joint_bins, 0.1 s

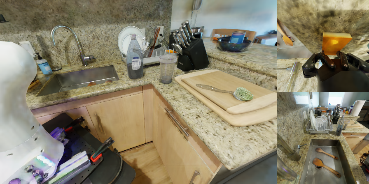R joints 71 30 6 -114 -85 159 109, 163 659 168, 43 42 -80, -69 72 0, 56. Camera 53 -431 516, 65 53 -55, 59 -80 -7

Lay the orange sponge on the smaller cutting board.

127 124 129 125 132 127 124 44
